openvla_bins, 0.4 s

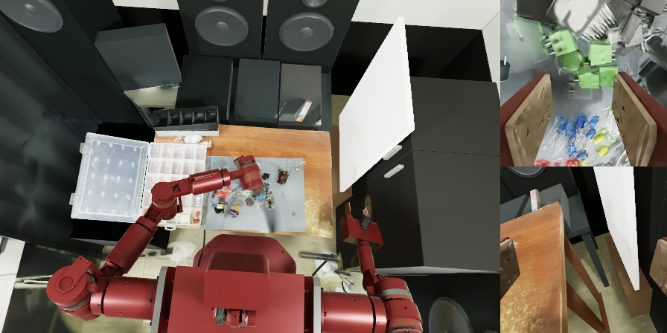R 402 161 1221, 6 -76 65, 92 28 25, 74. L -5 66 1331, 2 29 96, 52 81 -26, 32. Camera 1311, 1 -32 -95

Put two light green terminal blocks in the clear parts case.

128 128 128 128 128 128 255 127 129 128 128 128 128 110
